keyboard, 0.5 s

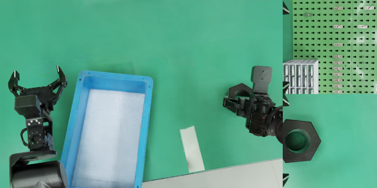R 325 1023 426, 5 83 56, 99 0 -10, 105. L -280 826 449, -13 -9 99, 99 0 13, 105. Camera 1089, 0 92 40, 100 0 0

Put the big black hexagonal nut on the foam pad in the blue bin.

R> d3 f31 w20 x3
